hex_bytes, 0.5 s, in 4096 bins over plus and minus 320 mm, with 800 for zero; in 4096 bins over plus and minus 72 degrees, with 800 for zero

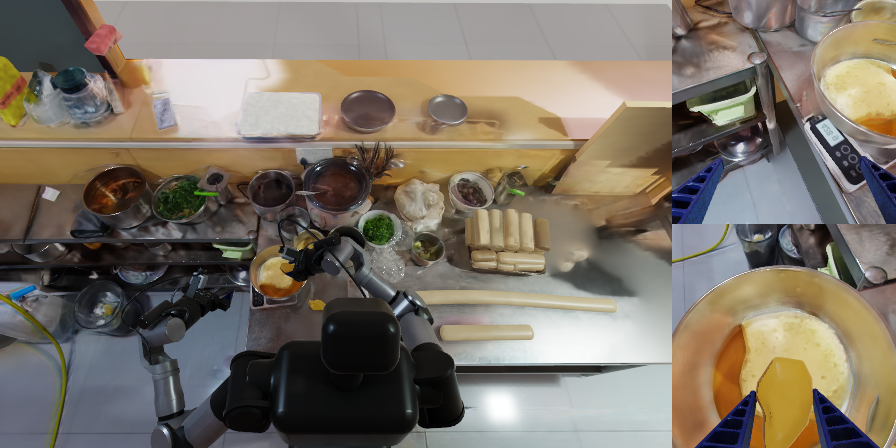R -149 1235 509, -70 70 14, 21 1 98, 43. L -379 1197 427, 32 58 75, 92 -2 -38, 103. Camera 1372, 2 87 49, 100 -2 0

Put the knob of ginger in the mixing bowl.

82680090B8438367BAFFF800800800800800800000
